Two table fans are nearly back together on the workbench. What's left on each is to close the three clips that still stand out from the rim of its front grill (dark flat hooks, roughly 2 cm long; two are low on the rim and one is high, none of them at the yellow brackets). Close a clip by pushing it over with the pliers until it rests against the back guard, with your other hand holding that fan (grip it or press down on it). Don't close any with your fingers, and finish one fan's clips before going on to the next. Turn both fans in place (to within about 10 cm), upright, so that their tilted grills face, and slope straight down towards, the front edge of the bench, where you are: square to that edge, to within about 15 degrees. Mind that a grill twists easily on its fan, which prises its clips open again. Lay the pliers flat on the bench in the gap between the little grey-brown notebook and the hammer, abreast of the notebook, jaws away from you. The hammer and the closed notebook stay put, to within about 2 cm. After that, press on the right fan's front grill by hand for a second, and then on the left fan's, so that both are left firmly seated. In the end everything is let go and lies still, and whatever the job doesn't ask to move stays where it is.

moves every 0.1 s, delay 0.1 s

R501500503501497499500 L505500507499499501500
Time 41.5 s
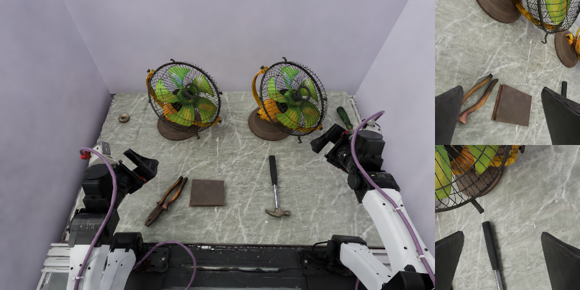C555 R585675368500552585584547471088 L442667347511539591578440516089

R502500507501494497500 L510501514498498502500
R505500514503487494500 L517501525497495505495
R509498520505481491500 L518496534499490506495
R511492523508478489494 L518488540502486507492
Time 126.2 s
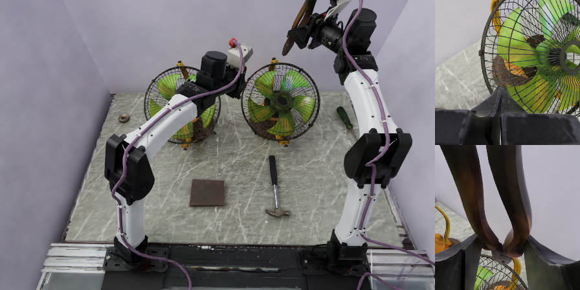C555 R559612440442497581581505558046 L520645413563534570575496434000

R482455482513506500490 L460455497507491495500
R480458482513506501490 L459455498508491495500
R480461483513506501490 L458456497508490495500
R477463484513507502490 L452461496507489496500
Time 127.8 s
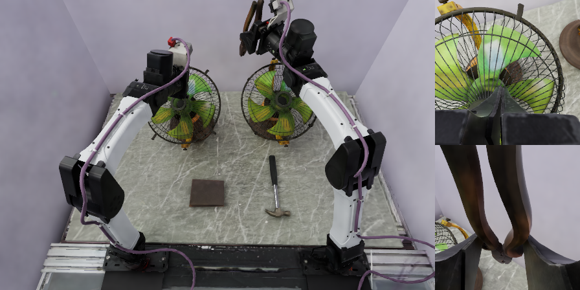C555 R521609434445489583583498555046 L472646411529548582594499467000

R465487493510501503490 L475481507510494498500
R460492494509499502490 L486481509512496497500
R461492495508499503490 L495483510513499497500
R463489494509499503490 L497486512512499497500
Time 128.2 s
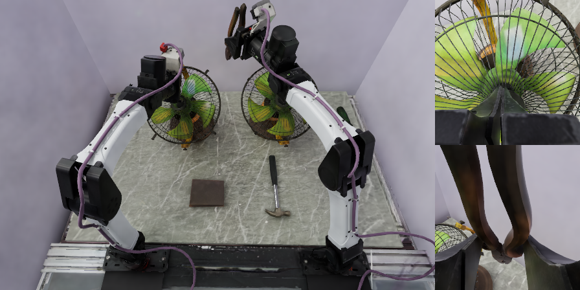C555 R509613432442489581581497558046 L466650411525550583596499472000

R468482492510499504490 L497489513510499498500
R474476492511499505490 L497492513509499498500
R483470493511500506490 L496493512507499499500
R492473497512501506490 L496499511506499499500
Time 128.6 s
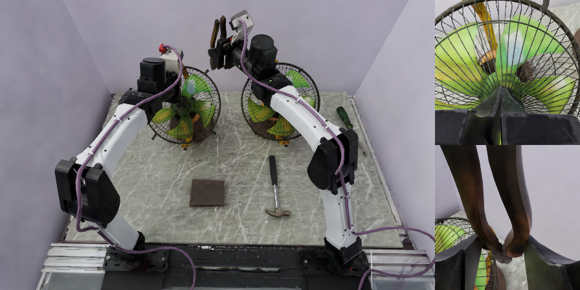C555 R496620430438492578578497562046 L466649412526545586596499472000

R499476499512502506490 L496502511505499499500
R502479501511503506490 L496505511504499499500
R502485501510503506490 L496507510
R502487501508503505490 L496511509
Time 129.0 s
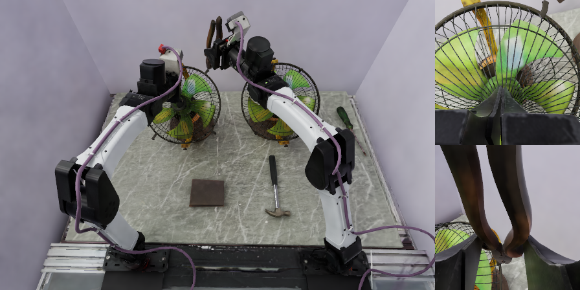C555 R494619430438489577578496562046 L467649413526541587596499472000

R502485500508502504490 L495514508
R502479499509502504490 L495518507
R502478498509502505490 L495521507
R502479498508502504490 L495524506
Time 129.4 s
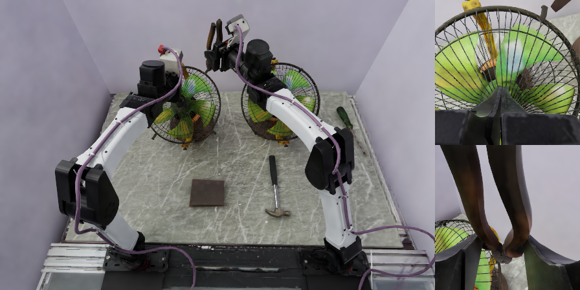C555 R494621430438489578578496562046 L467649414526538589596499472000

R502479498508502504490 L495524506497499501500
R502481498507501504490 L495524505496499501500
R501483498506501503490 L495524504495499502500
R501487498505500503490 L495525504494499502500
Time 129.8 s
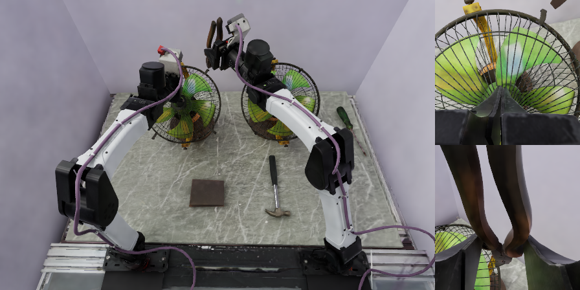C555 R494619430439485578579495561046 L467648415527535590596499472000

R501491498503500502490 L494525503494499502500
R501495498 L494524503494499502500
R501498499 L494524503494499502500
L495524503494499502500
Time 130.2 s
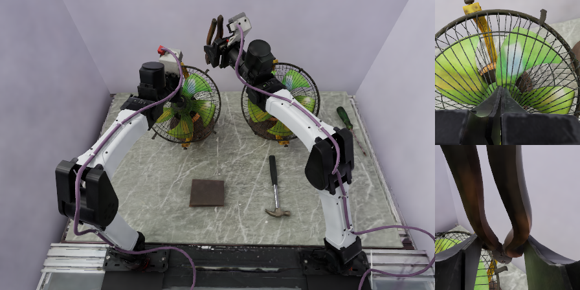C555 R494616430440481577579494560046 L467648415527535590596499472000

R501498499 L494525503494499502500
R501498499 L494525503494499502500
R501498499 L494525503494499502500
R501498499 L494524503494499502500
R501498499 L495524503494499502500
R501498499 L495524503494499502500
L494525503494499502500
L495525503494499502500
L495524503494499502500
L495524503494499502500
R501498499 L494525503494499502500
R501497499 L494524503494499502500
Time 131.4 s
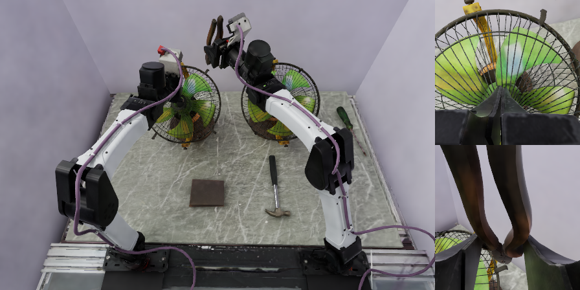C555 R494617430440481578579494560046 L467648415527535590596499472000

R500497499 L495524503494499502500
R500496498 L495524503494499502500
R500496498 L494524503494499502500
R501496499 L494524503494499502500
R501496499 L494524503494499502500
R499498499 L494525503494499502500
R496499500502500500490 L495525503494499502500
R496504502501500500490 L495524503494499502500
R495510504499500499490 L494525503494499502500
R495516506 L495524503494499502500
R494522508497500498490 L494524503494499502500
R493528510496500497490 L494525503494499502500
R492533512495500497490 L495524503494499502500
R492533512495500497490 L495524503494499502500
R491537514495500496490 L495524503494499502500
R491541515494500496490 L494524503494499502500
R491543516494500496490 L494524503494499502500
R490544516494500496490 L494524503494499502500
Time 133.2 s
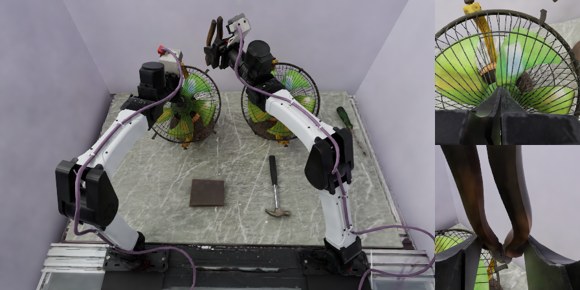C555 R494618431440482578579494561046 L467648415527535590596499472000

R490543515494500496490 L495524503494499502500
R491541514494500496490 L495524503494499502500
R490536511495499497490 L494525503494499502500
R490532509495498498490 L495524503494499502500
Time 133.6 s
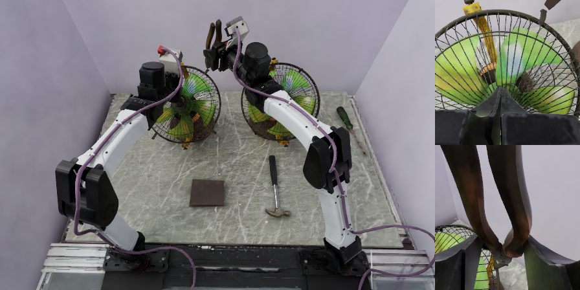C555 R493621432439484578579495561046 L467648415527535590596499472000

R490531508495498498490 L494524503494499502500
R490531509495498498490 L494525503494499502500
R491531509495498498490 L495525503494499502500
R491531509495499498490 L495524503494499502500
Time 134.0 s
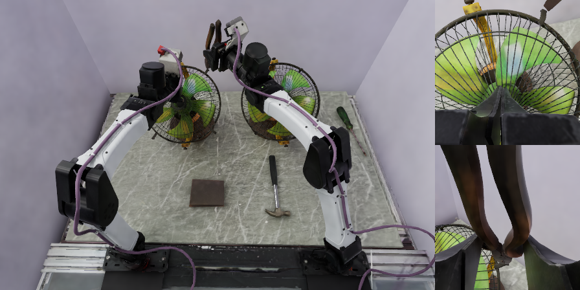C555 R493621432439484578579495561046 L467648415527535590596499472000

R491531510495499498490 L494524503494499502500
R491531510495499498490 L494524503494499502500
R492529509496499498490 L494524503494499502500
R494520506497499499490 L495524503494499502500
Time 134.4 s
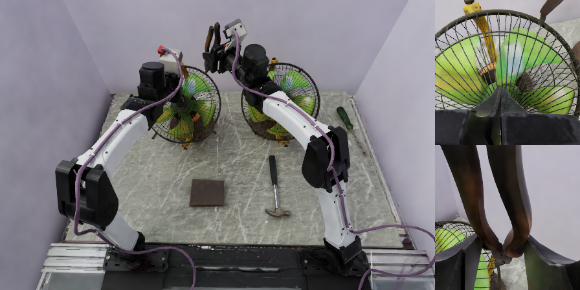C555 R492624433439486578579495561046 L467648415527535590596499472000

R496517504497499498490 L495524503494499502500
R498510502 L494525503494499502500
R499500498 L494525503494499502500
R499495496 L494524503494499502500
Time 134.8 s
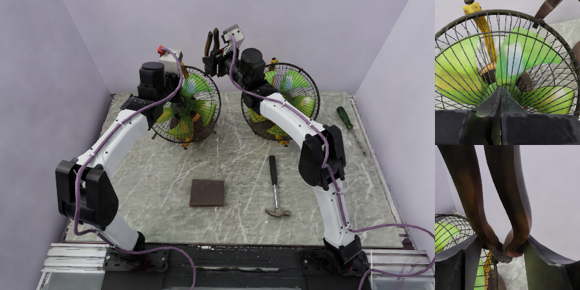C555 R492630435439489578579496561045 L467648415527535590596499472000

R499494496 L494525503494499502500
R499494496 L495524503494499502500
R499495496 L495524503494499502500
R499495496 L494524503494499502500
R499495496 L494524503494499502500
R499495496 L495525503494499502500
R499495496 L495525503494499502500
R499495496 L494524503494499502500
R499495496 L494524503494499502500
R499495496 L495525503494499502500
R499495497 L494524503494499502500
R499495497 L495524503494499502500
R499496497 L495524503494499502500
R499495497 L495524503494499502500
R499496497 L494524503494499502500
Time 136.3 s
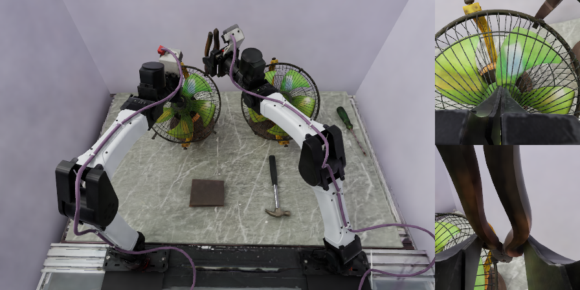C555 R492631435439489578579496561045 L467648415527535590596499472000

R505489500 L494524503494499502500
R511483504 L495524503494499502500
R521467502499502501490 L495525503494499502500
R531452501498505502490 L494525503494499502500
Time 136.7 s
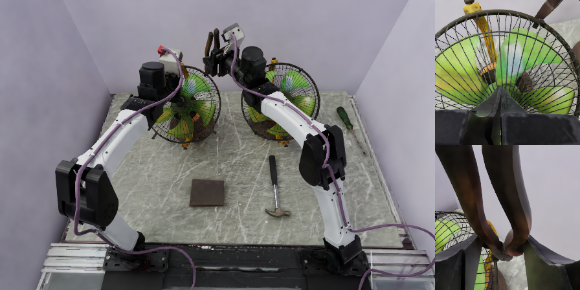C555 R492630435437492577578496563045 L467648415527535590596499472000

R540452493496510503490 L494524503494499502500
R548454484496515504490 L495525503494499502500
R554460479495519504490 L495524503494499502500
R557473479495523505490 L494524503494499502500
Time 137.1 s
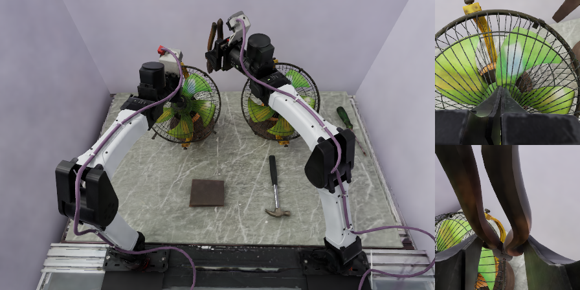C555 R496620428436498577577502564045 L467648415527535590596499472000

R555489483494526505490 L494525503494499502500
R551507489493527505490 L495525503494499502500
R544523491492527505490 L494524503494499502500
R539531490493527506490 L495524503494499502500
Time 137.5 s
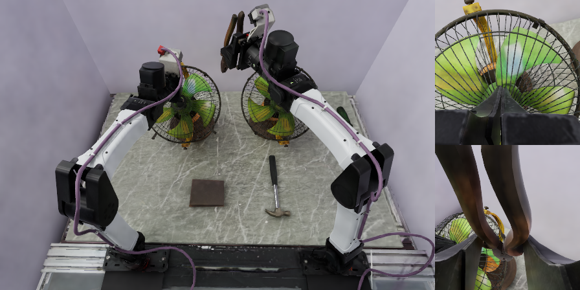C555 R509611415447499585584509553045 L467648415527535590596499472000

R534528492496525506490 L495524503494499502500
R531523491500525509490 L495524503494499502500
R530516490504526512490 L495525503494499502500
R530513490506526513490 L494524503494499502500
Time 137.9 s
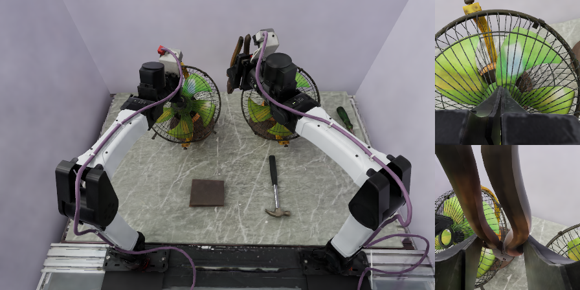C555 R513624406458508590590516541045 L467648415527535590596499472000

R526513488506527515490 L494525503494499502500
R524514488507527516490 L494524503494499502500
R523518487506528517490 L495525503494499502500
R520522486505529517490 L495524503494499502500
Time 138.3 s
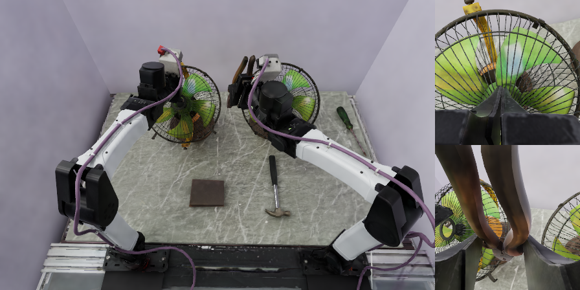C555 R514631396469505595593524530045 L467648415527535590596499472000

R519523485505530517490 L494524503494499502500
R518520487505530516490 L494525503494499502500
R517521484504531517490 L494524503494499502500
R516522484502532517490 L495524503494499502500
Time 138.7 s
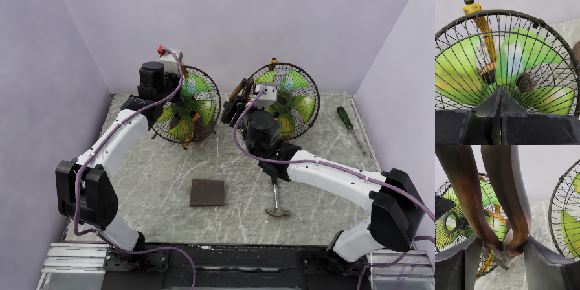C555 R511638386481500598593533518045 L467648415527535590596499472000

R516525487501531515490 L495524503494499502500
R511535493498529511490 L494524503494499502500
R510543499496527507490 L494525503494499502500
R509546501495525504490 L494525503494499502500
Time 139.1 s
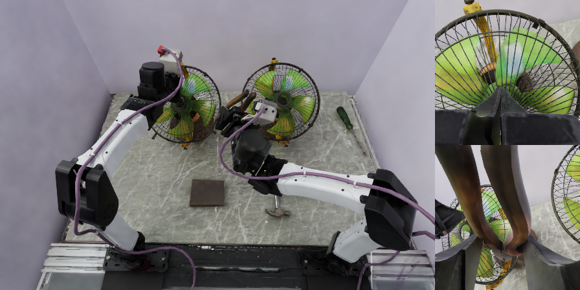C555 R509638378498494600587548505045 L467648415527535590596499472000

R508542502495522503490 L495525503494499502500
R509534503496518502490 L494525503494499502500
R509529507497515501490 L494524503494499502500
R508526511498513499490 L495524503494499502500
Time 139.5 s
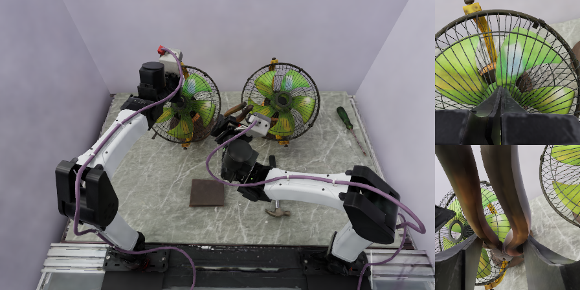C555 R508644377509496599585553494045 L467648415527535590596499472000

R506526514498512498490 L494524503494499502500
R504528515497510496490 L494525503494499502500
R504528516497510496490 L495525503494499502500
R504527515496509495490 L495524503494499502500
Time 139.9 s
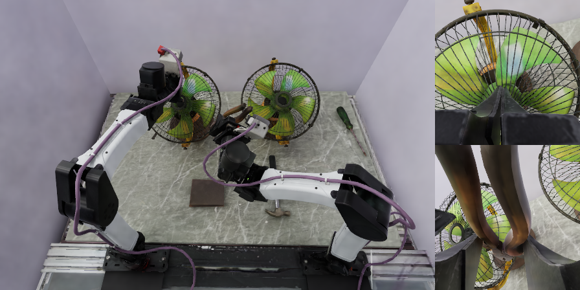C555 R507645377512496599583555493045 L467648415527535590596499472000

R505525514497509495490 L494525503494499502500
R507525513496509495490 L494524503494499502500
R509526512496509495490 L495524503494499502500
R509525512496509494490 L495525503494499502500
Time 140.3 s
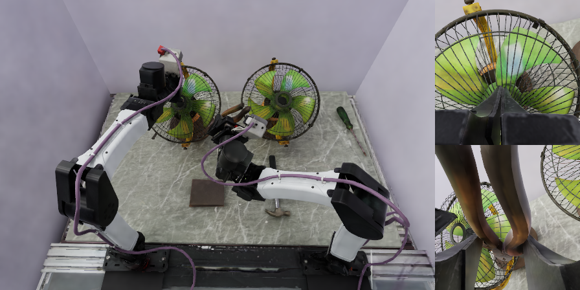C555 R506645378512495599582556493045 L467648415527535590596499472000

R509526512496509494490 L494524503494499502500
R509526512496509493490 L494524503494499502500
R509525510496509494490 L494525503494499502500
R508518507497507495490 L495524503494499502500
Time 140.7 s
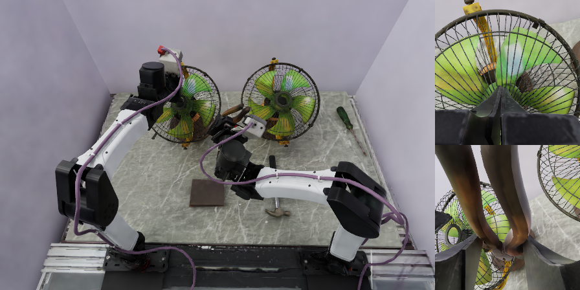C555 R507649380515497599583555489045 L467648415527535590596499472000

R505508502499504497490 L494525503494499502500
R503500500 L494525503494499502500
R502498499 L494524503494499502500
L495524503494499502500
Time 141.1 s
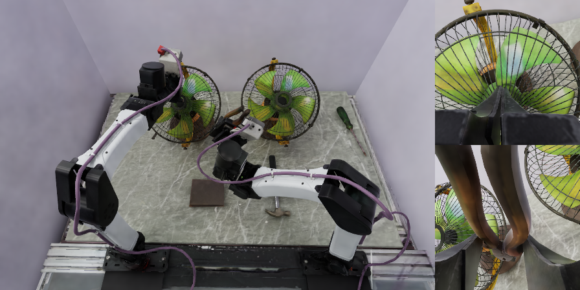C555 R509652381520498598584552484045 L467648415527535590596499472000

L494524503494499502500
L494524503494499502500
L495525503494499502500
L495525503494499502500
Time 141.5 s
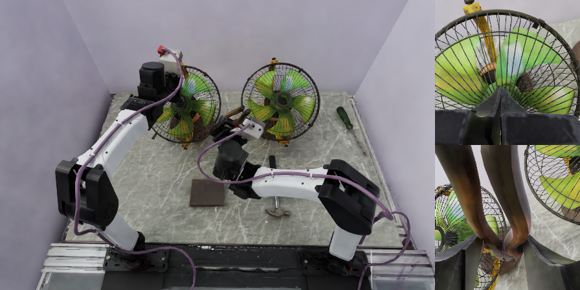C555 R509652381520498598584552484045 L467648415527535590596499472000

R498501500500499501490 L494525503494499502500
R497502501 L494524503494499502500
R496510504499499499490 L495525503494499502500
R496519506498499496490 L495525503494499502500
R495524508497500495490 L494525503494499502500
R495527509497500495490 L494524503494499502500
R495524509498499497490 L495524503494499502500
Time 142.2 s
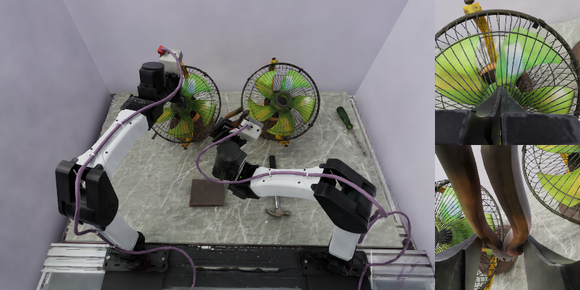C555 R509655382521499598585549483045 L467648415527535590596499472000

R495518509 L495524503494499502500
R495511507 L494524503494499502500
R494509506500497502490 L494524503494499502500
R492508506500496503490 L495525503494499502500
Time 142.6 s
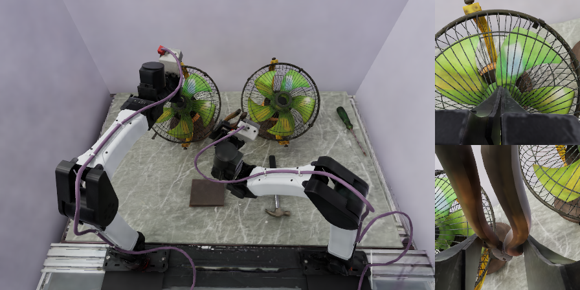C555 R508660384522500598587546481045 L467648415527535590596499472000

R492507507501495504490 L495524503494499502500
R491507508501495505490 L494525503494499502500
R491506508501495505490 L494524503494499502500
R491505507501496505490 L495525503494499502500
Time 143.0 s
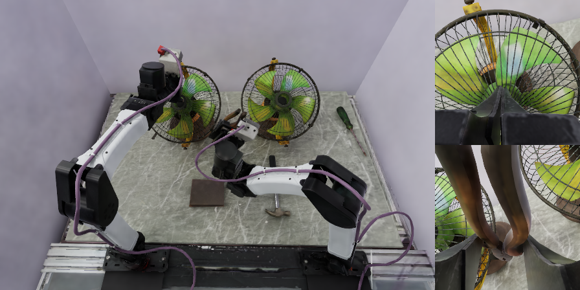C555 R508661386520500598587547482045 L467648415527535590596499472000

R491504506501496505490 L495525503494499502500
R492503506501496505490 L494525503494499502500
R492501505501497505490 L495525503494499502500
R493499504501497505490 L495524503494499502500
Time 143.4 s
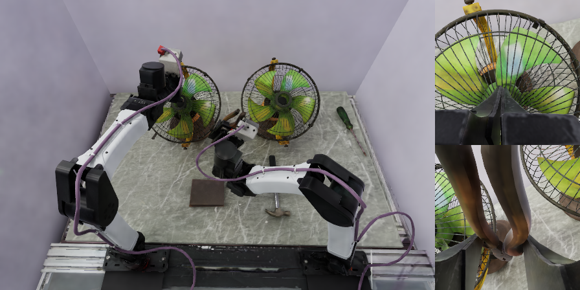C555 R507663387518500598586548484045 L467648415527535590596499472000

R494499503501498504490 L494525503494499502500
R494498502501498504490 L494525503494499502500
R494499502501498504490 L495525503494499502500
R494498502501498504490 L495524503494499502500
